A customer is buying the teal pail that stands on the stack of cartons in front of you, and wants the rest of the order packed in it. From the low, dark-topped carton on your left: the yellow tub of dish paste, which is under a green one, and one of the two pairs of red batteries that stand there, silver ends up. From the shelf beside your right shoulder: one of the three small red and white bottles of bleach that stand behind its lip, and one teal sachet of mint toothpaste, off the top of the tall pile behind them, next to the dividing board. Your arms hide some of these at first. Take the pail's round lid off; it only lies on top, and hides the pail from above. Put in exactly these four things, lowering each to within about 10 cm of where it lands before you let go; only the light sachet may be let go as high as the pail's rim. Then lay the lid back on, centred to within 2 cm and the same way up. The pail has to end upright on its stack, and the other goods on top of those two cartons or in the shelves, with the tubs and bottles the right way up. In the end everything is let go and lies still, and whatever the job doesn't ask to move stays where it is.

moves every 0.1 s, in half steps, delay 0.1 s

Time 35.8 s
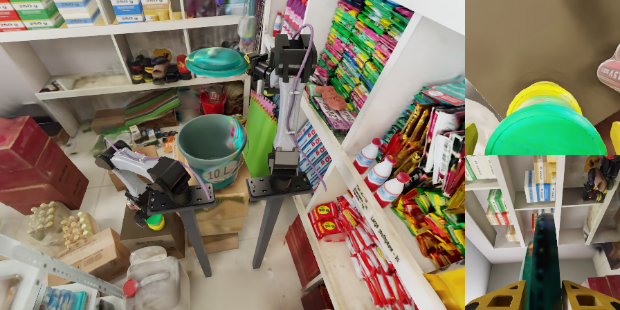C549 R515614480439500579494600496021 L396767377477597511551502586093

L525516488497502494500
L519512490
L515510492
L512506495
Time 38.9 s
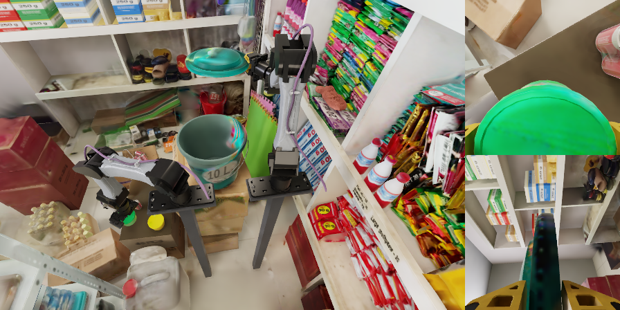C549 R515614480439500579494600496021 L367764373473596508536502593082

L525570490497496490490
L513558493497496492490
L496548500
L486536503
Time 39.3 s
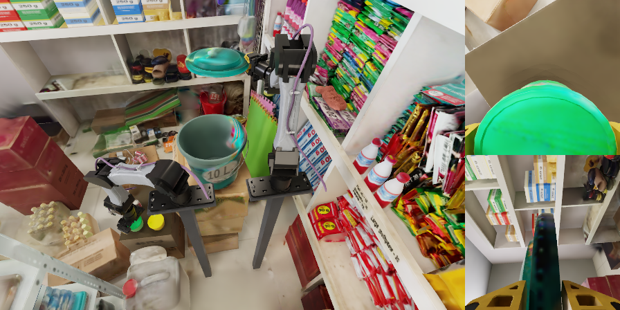C549 R515614480439500579494600496021 L372778371478597506536502593082

L488532503
L496520500
L500508498
hold
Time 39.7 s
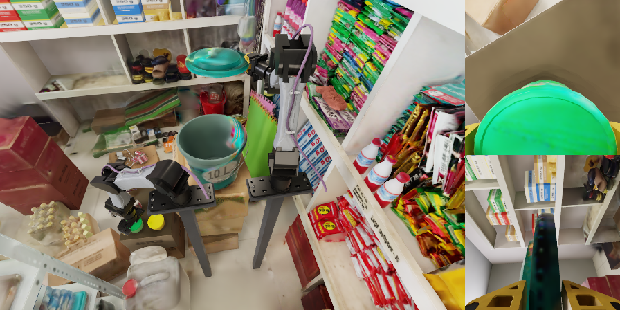C549 R515614480439500579494600496021 L371781372477597506536502593082

hold
L502502498500498500514
L502502498500498500512
L502502500500498500511
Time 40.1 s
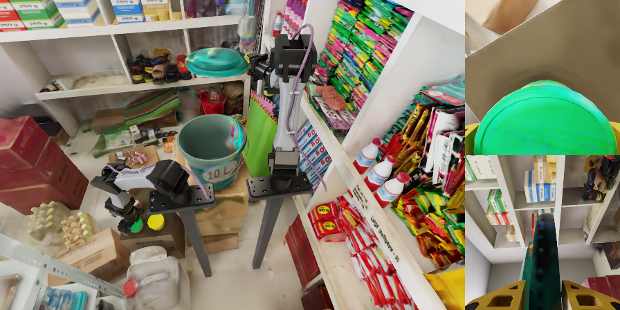C549 R515614480439500579494600496021 L371781372477597506536502593087

hold
hold
hold
L502484500
